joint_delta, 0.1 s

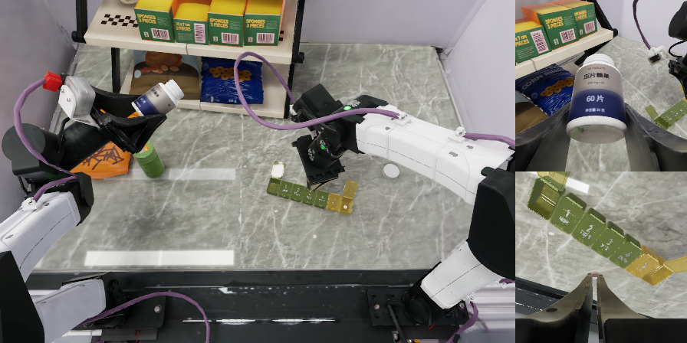R joints 35 99 70 -49 -2 19, 254 -101 90, 15 16 -97, 32 -94 -11, 7. L joints 9 71 26 63 61 -17, 323 214 271, 61 -77 16, -79 -62 1, 50. Camera -52 32 755, 45 -2 -89, -1 -100 2

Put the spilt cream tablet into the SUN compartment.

R531529536540477372495 L500500500500500500458
